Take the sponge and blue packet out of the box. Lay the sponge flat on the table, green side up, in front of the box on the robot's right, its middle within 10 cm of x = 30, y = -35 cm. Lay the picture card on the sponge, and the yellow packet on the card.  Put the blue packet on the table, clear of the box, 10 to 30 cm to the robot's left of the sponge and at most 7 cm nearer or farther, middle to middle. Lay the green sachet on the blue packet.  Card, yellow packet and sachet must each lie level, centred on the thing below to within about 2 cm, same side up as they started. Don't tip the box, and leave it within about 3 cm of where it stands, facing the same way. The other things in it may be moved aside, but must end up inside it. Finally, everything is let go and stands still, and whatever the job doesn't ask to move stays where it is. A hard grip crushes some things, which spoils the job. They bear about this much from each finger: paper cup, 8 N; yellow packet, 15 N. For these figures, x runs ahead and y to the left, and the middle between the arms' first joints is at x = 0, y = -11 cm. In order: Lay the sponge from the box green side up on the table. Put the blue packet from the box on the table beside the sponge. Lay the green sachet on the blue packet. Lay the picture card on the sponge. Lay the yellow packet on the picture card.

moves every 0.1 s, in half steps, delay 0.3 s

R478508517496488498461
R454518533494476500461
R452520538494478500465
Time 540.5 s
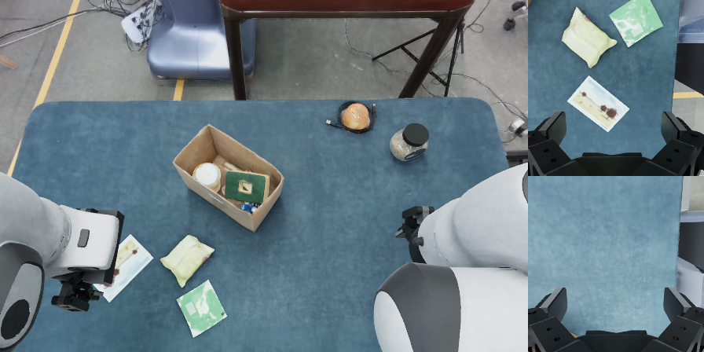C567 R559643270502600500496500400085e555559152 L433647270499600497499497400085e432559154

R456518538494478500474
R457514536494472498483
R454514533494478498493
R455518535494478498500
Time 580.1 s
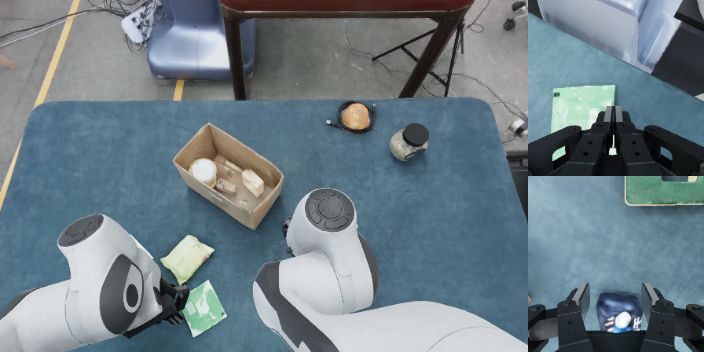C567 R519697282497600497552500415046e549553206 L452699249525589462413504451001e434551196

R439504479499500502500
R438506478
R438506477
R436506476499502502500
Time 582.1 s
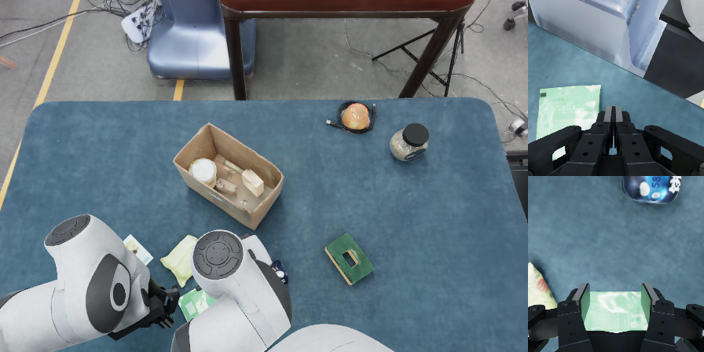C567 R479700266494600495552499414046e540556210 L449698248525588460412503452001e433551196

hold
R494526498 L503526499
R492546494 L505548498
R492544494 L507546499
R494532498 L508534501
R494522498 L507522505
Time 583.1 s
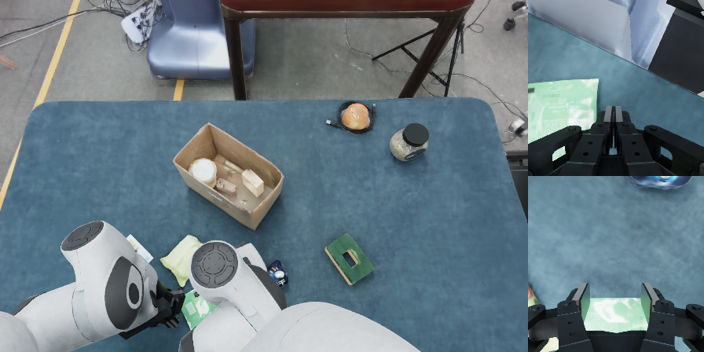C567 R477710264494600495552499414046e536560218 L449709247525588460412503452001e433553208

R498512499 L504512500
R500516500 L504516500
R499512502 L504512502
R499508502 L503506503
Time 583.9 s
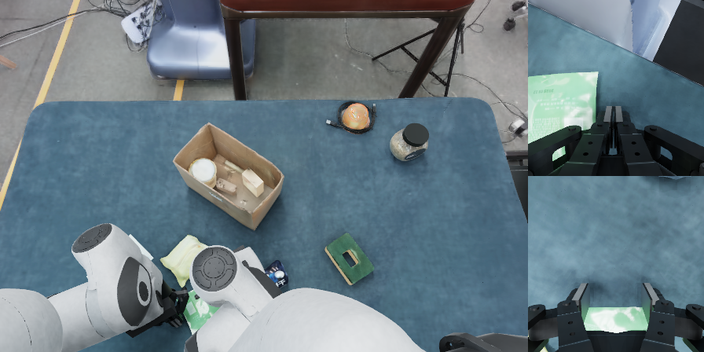C567 R476716263494600495552499414046e533563223 L450714248525588460412503452001e434556216

R500504500 L502504501
R500504500 L502504501
L502504501
L502504501
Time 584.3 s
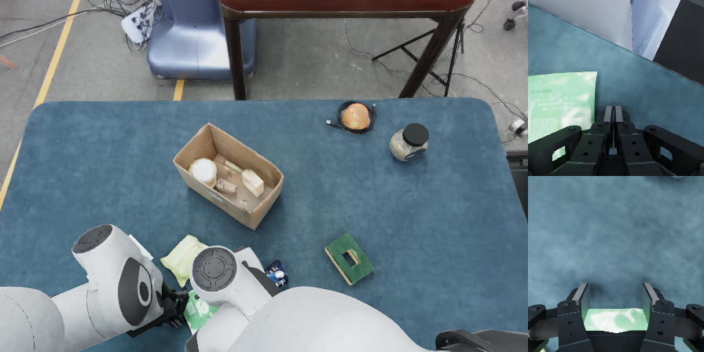C567 R476716264494600495552499414046e533563224 L450715248525588460412503452001e434556217

L502504501
L502504501
L502504501
L502504501
L502504501
L502504501
R499500502 L502500501
R499496502 L502496501
R498496499 L506496502
R494496498 L507496503
R493498495 L509498504
R493498495 L509498504
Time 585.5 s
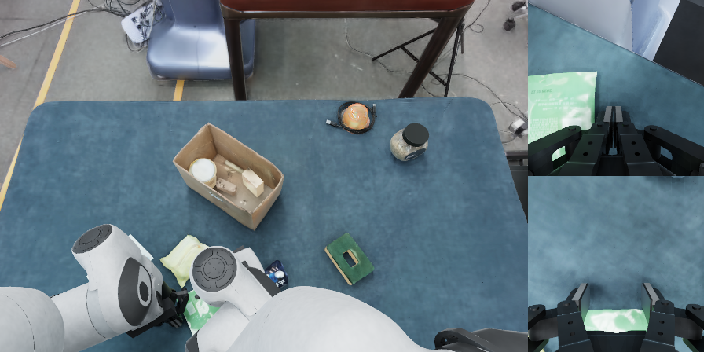C567 R476716264494600495552499414046e533564224 L450715248525588460412503452001e434556216

R495498496 L507500503
R495498496 L508500501
R493498495 L508500501
R493498495 L509498504
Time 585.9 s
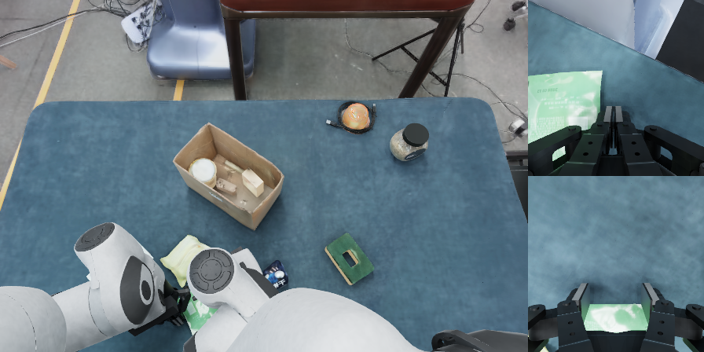C567 R475716263494600496552499414046e532564224 L451714249525588460412503452001e434556216

R493498497 L509498504
R491498496 L510498506
R491498496 L510498506
R491500496 L511498505
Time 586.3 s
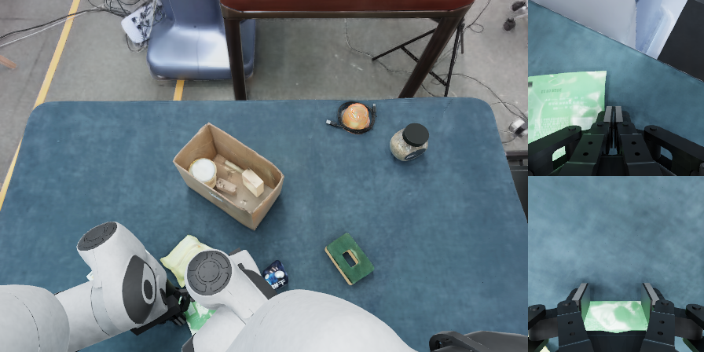C567 R474716262494600495552499414046e532564224 L452714249525588460412503452001e435556217

R491490496 L509490504
R492482494 L509482504
R492460494 L509460504
R490446494 L507446503
R488436493 L507434503
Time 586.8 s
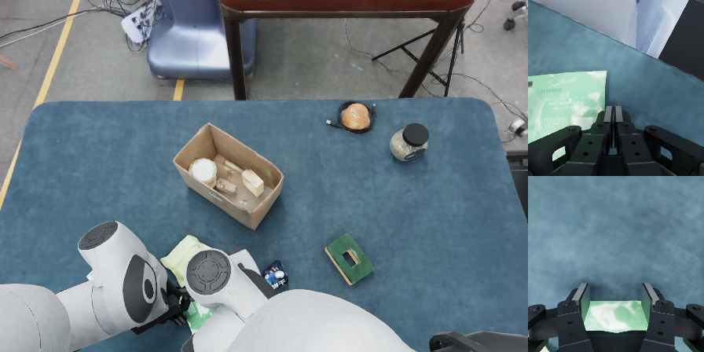C567 R474715263494600495551499414046e533563223 L452714249525588460412503452001e435556216

R488434493 L508432501
R490434494 L508432501
R490432494 L508432501
R489460491 L508458501
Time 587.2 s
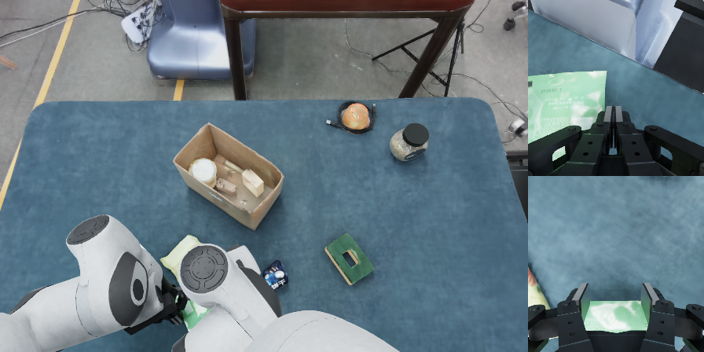C567 R474705263495600496551499414046e537558215 L452704249525588460412503452001e434553204

R489486491 L508484501
R490504494 L508502501
R489502495 L509500504
R491498496 L511496505
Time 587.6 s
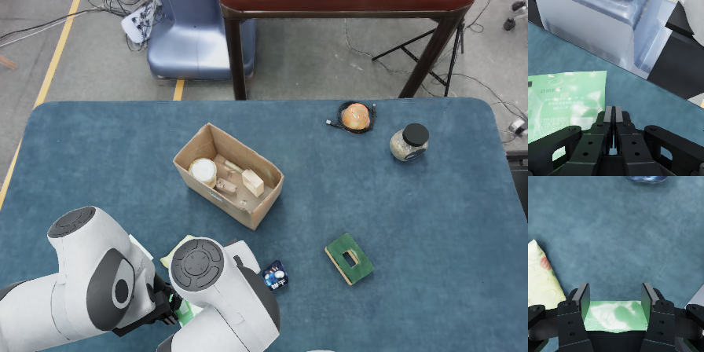C567 R474695263495600496551499414046e540555205 L452693249525588460412503452001e433551191

R491498496 L509496504
R491498496 L509496504
R491498496 L509496504
R518500503501508503500 L535498519501508498499
R547500513501516503500 L560500532501518498499
R558500516501518503500 L573502539500518500499
R554498516499516502500 L568504535498514499499
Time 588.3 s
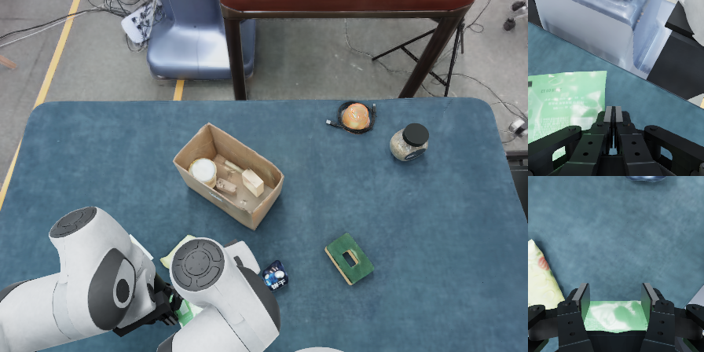C567 R475695263494600495550499414046e540555205 L452694249524588460412503453001e433551193

R548500514499518502500 L563502535499516497499
R550500514501516503500 L564500533501516498499
R552500515502516501500 L569500533500516500499
R550500514501518503500 L567498532500518500499
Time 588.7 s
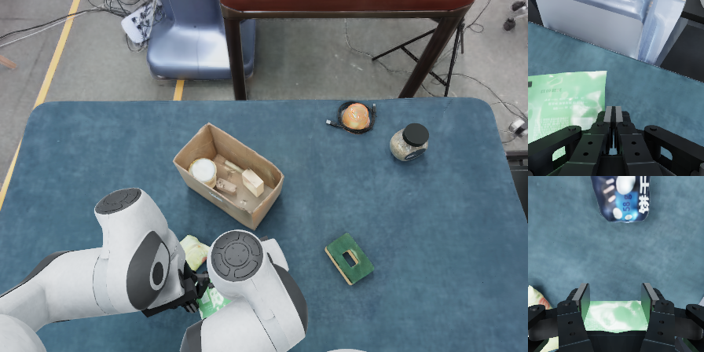C567 R488696266494600496539499408046e543554203 L464695256519588457406503465001e436552202

R550500516501516503500 L567500532498516499499
R550500516501516503500 L569502533498516499499
R547498517502518501500 L566502534498516499499
R548498515502516501500 L567500532500516500499
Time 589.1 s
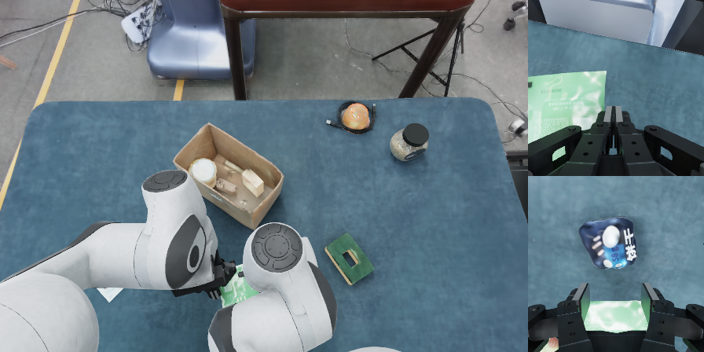C567 R501697270493600497526499404046e546553201 L476695263513588455402503478001e439555211

R549502518502516501500 L569504531500516500499
R550508516500518500500 L568508530500518500499
R536508513500514500500 L555508523498512499499
R510522508 L530520510
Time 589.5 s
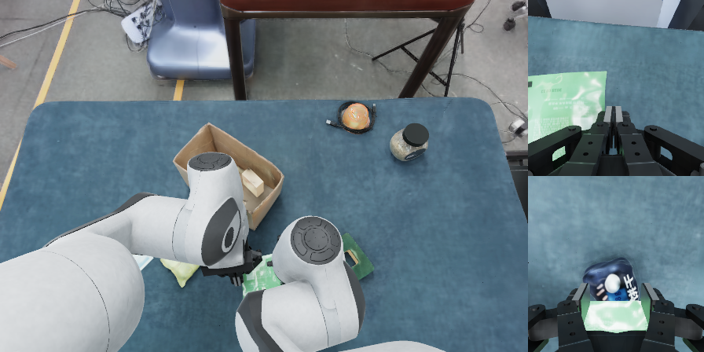C567 R513698273493600498514499401046e548553200 L487696270507588453401503490001e443558221

R488534504 L509532499
R487536501 L507534499
R492526503 L513526501
R491506505 L513506501
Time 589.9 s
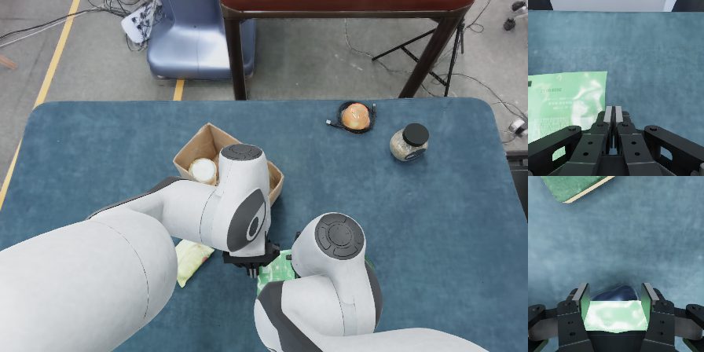C567 R520701275493600499506499400046e549553203 L494700273503588452400502497001e447562228

R490498502 L511498500
R498498504 L503498499
R506498502 L496498498
R512498503 L488498497
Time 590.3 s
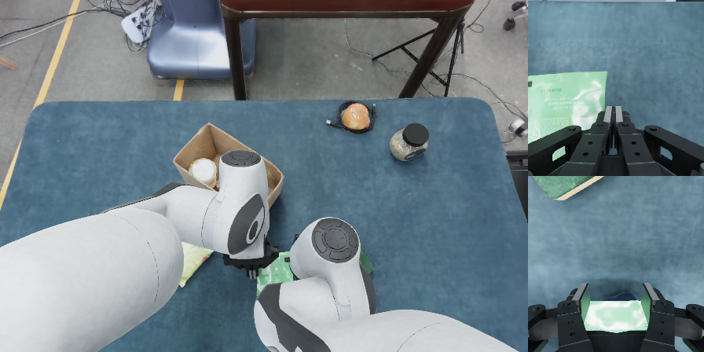C567 R520706275493600499506499400046e548554209 L494704273504588452400503497001e447564231

R519498501 L482496497
R515476500 L486474496
R507452499 L496452498
R499436497 L502436496
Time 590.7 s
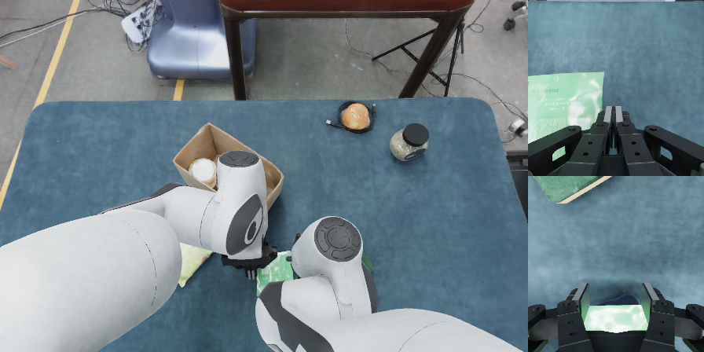C567 R522706276493600499506499400046e549554208 L493704273504588452400503497001e447564230

R500440496 L500440496
R479470498499494502500 L471468492500494500499
R460490503500488500500 L441488491500488500499
R446500506500486500500 L421500487500484500499
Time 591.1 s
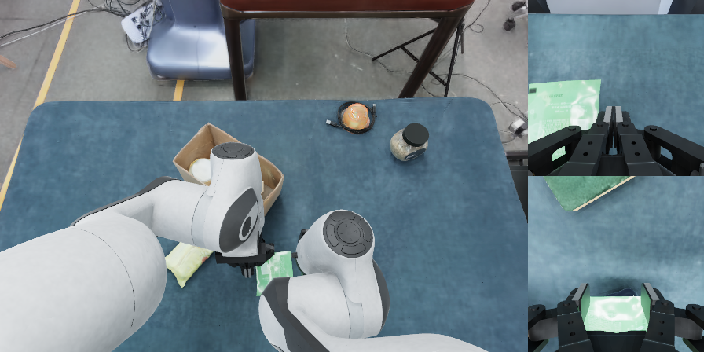C567 R523696276493600499507500400046e550552200 L492695273504588453400503498001e445560224

R449500509499488497500 L427496487500484500499
R450496510501488498500 L436494487500486500499
R451498508498488499500 L438496487500486500499
R449500509500488500500 L433498489500484500499
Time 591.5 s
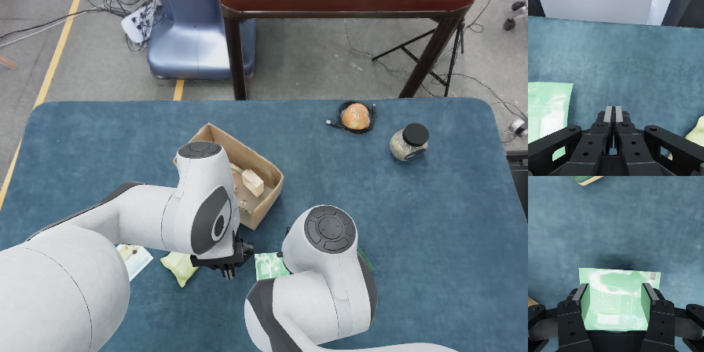C567 R515694277493600499515500401046e549552198 L480693272507588453401502489001e441557218

R447500513499486497500 L433496489500484500499
R447500513501488498500 L437496489501486498499
R445500512498488499500 L437498489503486499499
R446502515500486500500 L436500488502486501499
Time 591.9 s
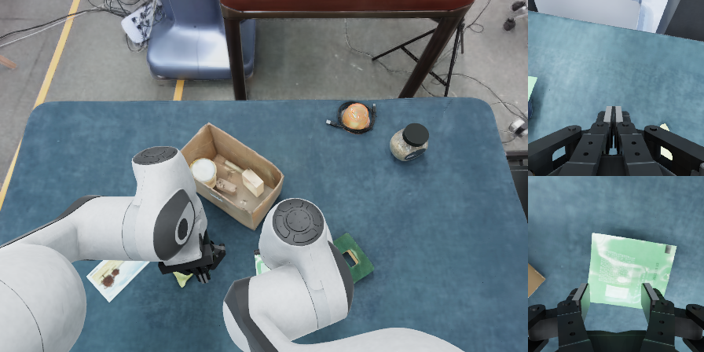C567 R505693279494600498524500403046e547553202 L466692270512588454402502478001e437555213

R446502515499488497500 L440500488500486500499
R442502515501488498500 L437500491500486500499
R442502515501486498500 L434500492500486500499
R444502514500488500500 L439498490500488500499
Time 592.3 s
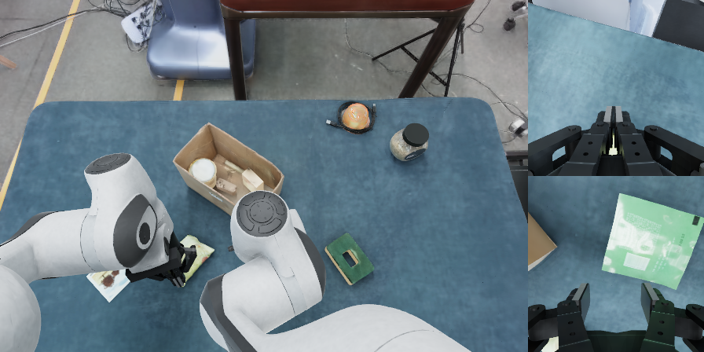C567 R493693281495600498533500406046e544555208 L453692268517588456405502468001e434554209

R444504516499488497500 L439500490500486500499
R438504518499486497500 L439500490499484502499
R442502515499488497500 L443502491499486502499
R444504516501488498500 L445502492502486501499
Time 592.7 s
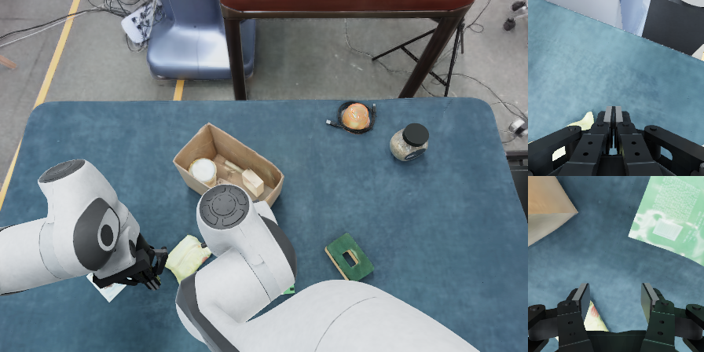C567 R482694284496600498542500409046e541557215 L440692267521588458409502458001e431553207

R442504519501488498500 L444504494502486501499
R439506516501488498500 L443504491500486500499
R437506515499488497500 L443504491500488500499
R440504519501488498500 L448504496500486500499
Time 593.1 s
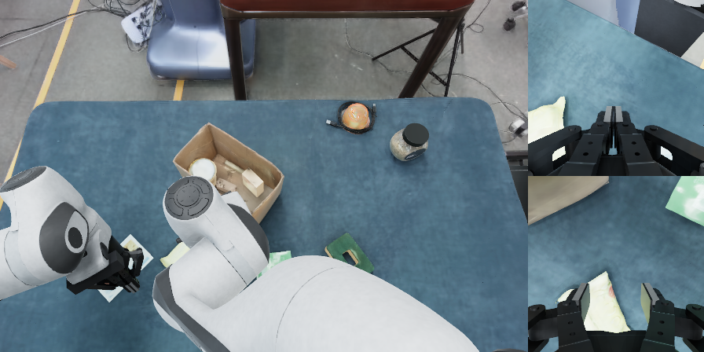C567 R470695288497600498551500414046e537561222 L428693265525588460414501448001e428553207

R440504519501488498500 L447504497500486500499
R437508517501488498500 L446506495498486499499
R438508518501486498500 L448506496497486501499
R437506517501488498500 L450506496499486502499
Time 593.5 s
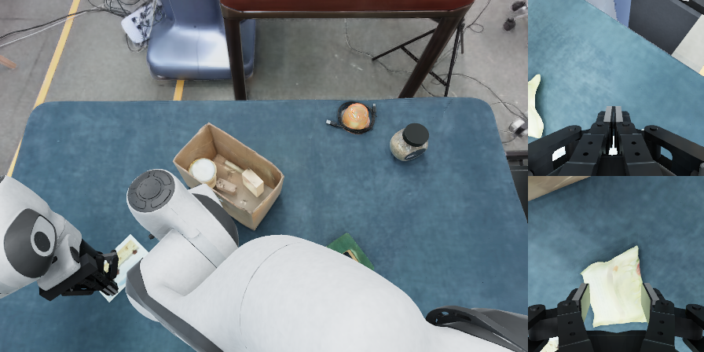C567 R457696291498600498558500419046e532566228 L416694264529588463420501439001e425553207

R437508515499488497500 L447506497500486500499
R437508515501488498500 L450508496500486500499
R437508515501488498500 L451508499500488500499
R463504511501492498500 L471504501500492500499
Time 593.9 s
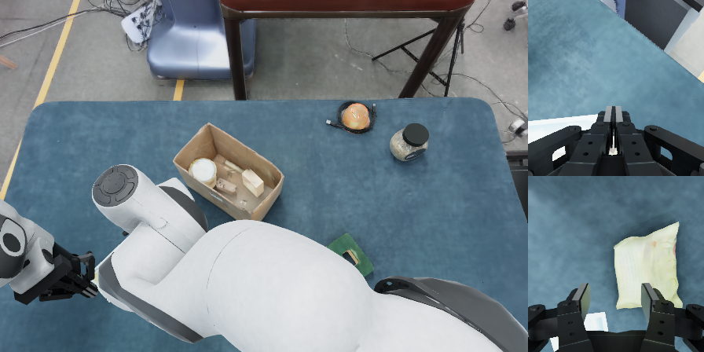C567 R444698294499600499566500424046e525573234 L405696263532588466427500431001e422554209

R473502508499494497500 L482502501500494500499
R475502507500494500500 L483504499500494500499
R465504505500494500500 L477504499501492498499
R472506504500494500500 L480502500501494498499
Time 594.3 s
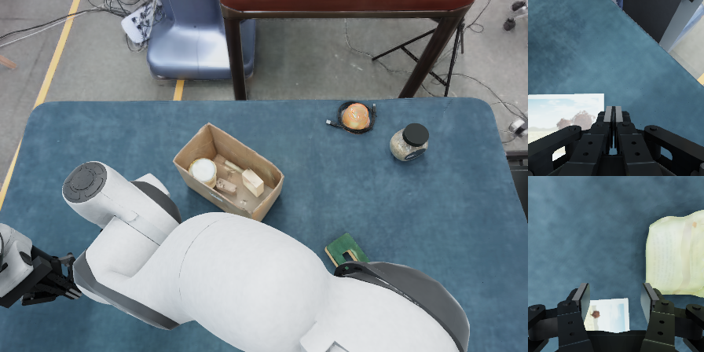C567 R434699296500600499571500429046e520580237 L396697263534589468433499426001e420555212

R482502506 L488502502
R485500505501496498500 L491500501500496500499
R486500503 L491500501
R484500502501496498500 L489500500500496500499
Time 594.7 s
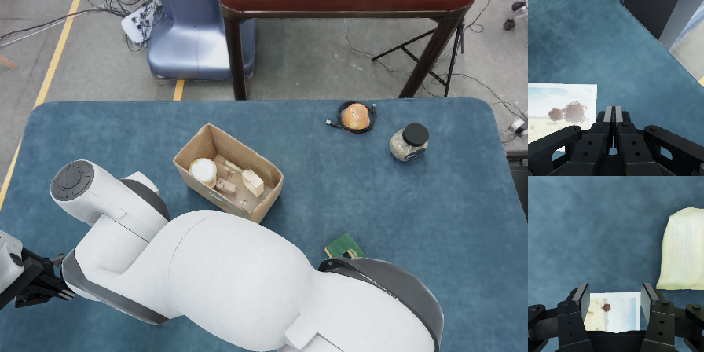C567 R428700297499600499573500432046e517583239 L392698263535589470436500423001e418556213

R485502505 L490502502500496500499
R488502504500496500500 L491502501
R493500501 L496500500
hold
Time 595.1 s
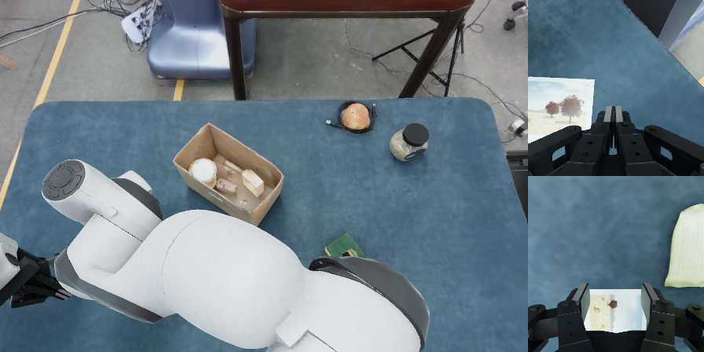C567 R425700298500600500575500433046e515585239 L390698263536589470437499422001e418556214

hold
hold
hold
hold
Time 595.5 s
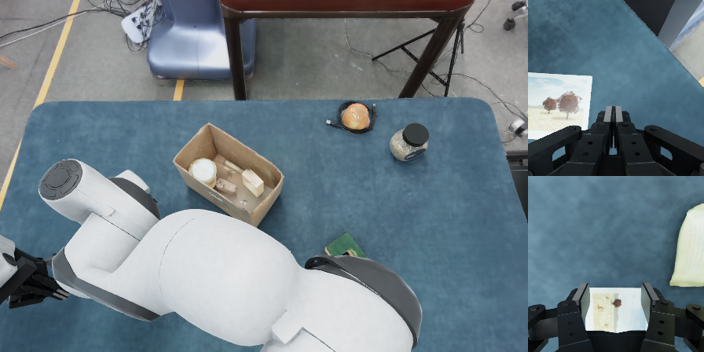C567 R424701298500600500575500434046e514586240 L389699263536589471438499421001e417556214

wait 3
R502526496 L512524507
R503546493 L519546512
R500544496 L516546513
R496534498502502501500 L510536513
R498522499 L508524512
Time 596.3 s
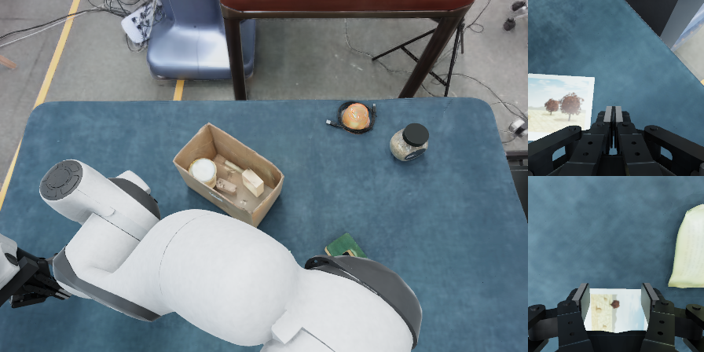C567 R424703297500600499576499435046e514586240 L390701263536588471438499421001e417557216

R500530496 L511530511500502500499
R499530497 L510532508
R498518499 L503516508
R497512501 L500512504
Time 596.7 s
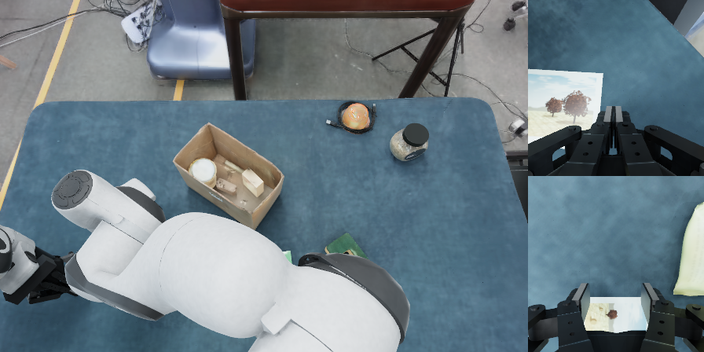C567 R425710296500600499575499434046e513589241 L393708265536588471438499421001e416559222

R496514500 L501514503
R497518501 L501518503
R497514501 L498514504
R497510501 L498510504
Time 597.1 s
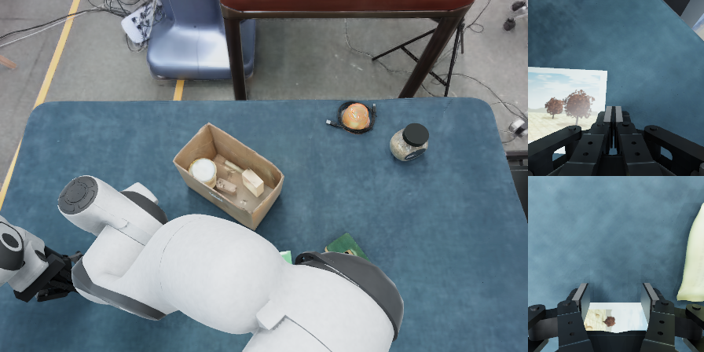C567 R425713296500600499575499434046e512591242 L394711266536588470438499422001e416561226

R497508501 L499508502
R497508501 L499508502
R497508503 L499506502
R497506503 L499504502
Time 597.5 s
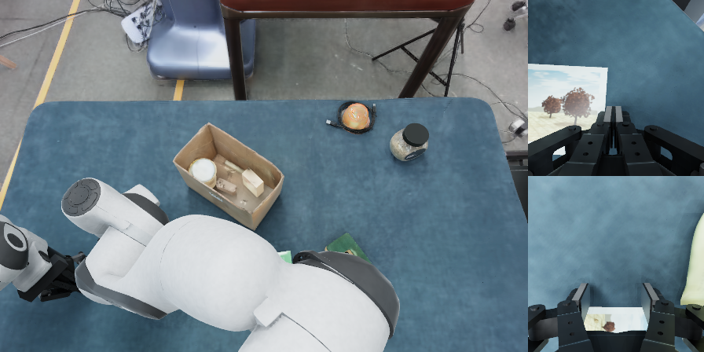C567 R425716296500600499575499434046e511592242 L394714266536588470438499422001e415562227

R495506502 L499506502
R497506501 L499506502
R497504501 L499506502
L498504504
